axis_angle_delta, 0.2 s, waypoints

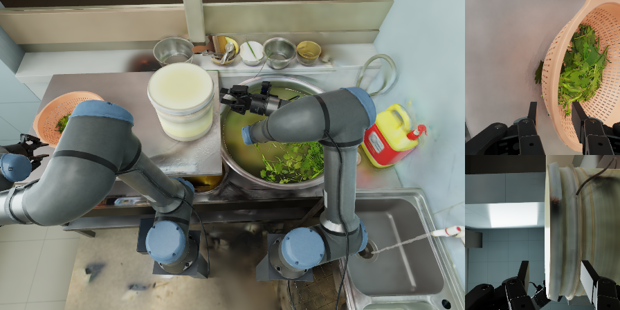R 536 63 426, 24 97 1, -2 1 -100, 53. L 314 722 345, 62 -4 -79, 78 -6 62, 36. Camera -137 6 1202, 47 1 -88, 4 -100 1

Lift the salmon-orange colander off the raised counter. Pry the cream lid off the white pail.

right position: 0.8 2.0 -0.5; rotation: 0.74 0.68 0.01 1.6; gripper: 2.4
left position: 2.0 0.2 -3.1; rotation: -0.74 0.04 -0.67 0.8; gripper: 3.6
